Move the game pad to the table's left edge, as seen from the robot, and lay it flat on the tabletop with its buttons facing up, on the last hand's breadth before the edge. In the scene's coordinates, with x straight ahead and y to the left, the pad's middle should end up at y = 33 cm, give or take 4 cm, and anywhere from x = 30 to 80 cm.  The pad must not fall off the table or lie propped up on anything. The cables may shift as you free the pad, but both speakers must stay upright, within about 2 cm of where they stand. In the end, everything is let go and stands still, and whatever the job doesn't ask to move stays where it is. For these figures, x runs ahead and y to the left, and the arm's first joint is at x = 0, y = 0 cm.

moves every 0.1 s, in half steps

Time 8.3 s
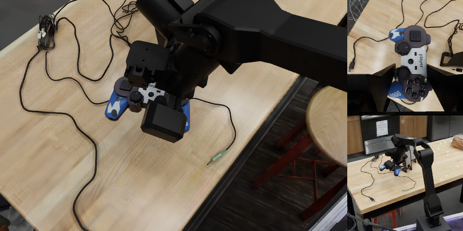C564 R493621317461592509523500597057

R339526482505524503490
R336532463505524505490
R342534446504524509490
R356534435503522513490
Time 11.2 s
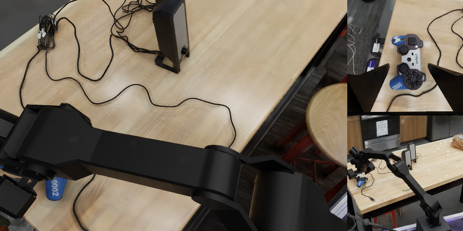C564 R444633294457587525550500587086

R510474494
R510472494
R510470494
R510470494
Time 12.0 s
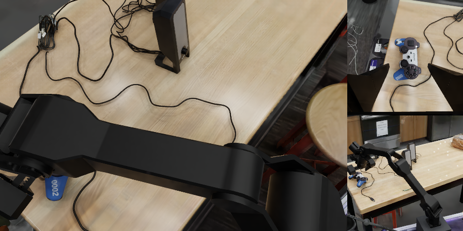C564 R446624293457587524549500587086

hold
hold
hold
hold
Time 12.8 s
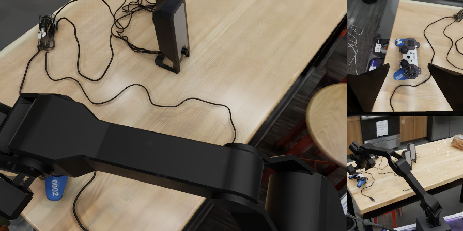C564 R446624293457587524549500587086

hold
hold
hold
hold
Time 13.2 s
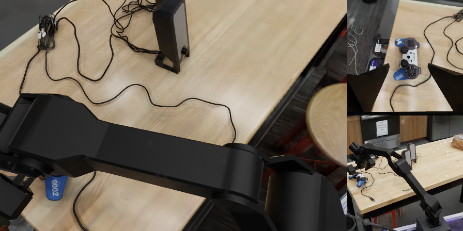C564 R446624293457587524549500587086

done
